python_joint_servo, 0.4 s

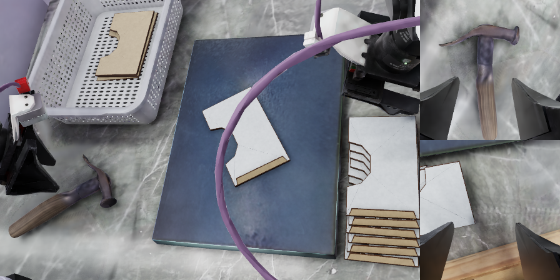R joints 8 104 82 -52 -19 -70, 382 -221 101, 20 37 -91, 97 -17 15, 73. L joints 23 89 62 -69 36 77, 243 335 97, 17 -57 -81, -81 -55 21, 62. Camera -19 -189 717, 43 33 -84, 13 -95 -30
right.servo_j([0.144, 1.815, 1.430, -0.916, -0.338, -1.228])
right.gripper.move(0.073)
left.servo_j([0.406, 1.549, 1.086, -1.199, 0.627, 1.345])
left.gripper.move(0.062)

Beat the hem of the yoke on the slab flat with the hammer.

right.servo_j([0.134, 1.990, 1.685, -1.235, -0.495, -1.500])
right.gripper.move(0.072)
left.servo_j([0.406, 1.549, 1.086, -1.199, 0.633, 1.345])
left.gripper.move(0.061)
